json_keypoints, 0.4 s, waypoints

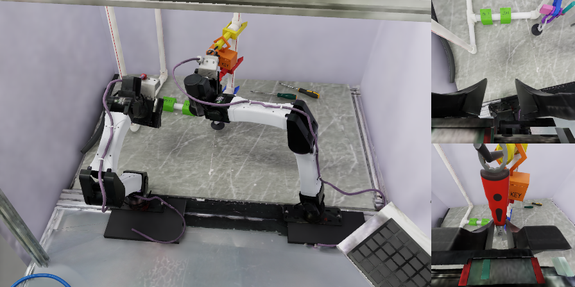R 299 70 339, 99 -11 -4, -11 -99 -1, 28. L 201 277 232, 70 -16 -69, -23 -97 -1, 69. Camera -740 -45 1165, 67 7 -74, 9 -100 -1
{"right": {"points": [180.2, 83.0, 343.6, 302.0, 94.0, 339.3, 296.8, 46.3, 338.8]}, "left": {"points": [116.5, 296.4, 314.7, 190.8, 233.6, 231.5, 211.2, 320.6, 232.0]}}

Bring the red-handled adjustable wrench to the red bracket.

{"right": {"points": [193.8, 94.5, 336.7, 313.1, 78.8, 332.4, 308.8, 59.2, 332.2]}, "left": {"points": [116.5, 296.6, 314.9, 190.7, 233.7, 231.6, 211.2, 320.6, 232.1]}}
